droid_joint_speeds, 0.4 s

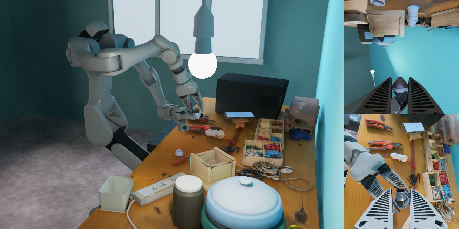R joints 6 -42 -83 -119 38 -65 42, 523 34 230, 26 37 -89, 95 6 30, 47. L joints 74 50 60 -95 143 45 -5, 534 14 202, 73 -64 25, 66 75 1, 41. Camera 1074 -1590 828, -36 87 -34, 92 39 0

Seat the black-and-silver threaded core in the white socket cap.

[0.00, 0.00, 0.00, 0.00, 0.00, 0.00, -0.01, 0.82, 0.00, 0.00, 0.00, 0.00, 0.00, 0.00, 0.00, 0.78]
